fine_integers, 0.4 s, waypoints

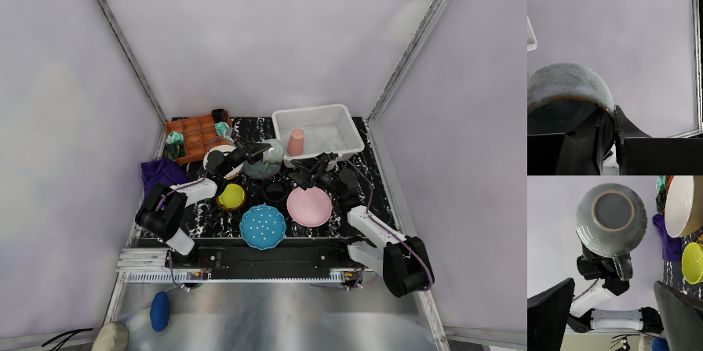R 268 -97 263, 66 75 2, 2 0 -100, 83. L 336 6 312, 56 -79 24, -16 18 97, 6. Camera -178 15 971, 51 0 -86, 0 -100 0
26845,-9717,26284,-14862,5486,-5735,8337,33637,569,31193,12881,3920,5442,582

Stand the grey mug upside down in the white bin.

26867,-9406,26923,-14627,5384,-5801,8420,33160,1061,31057,12493,3709,5485,0
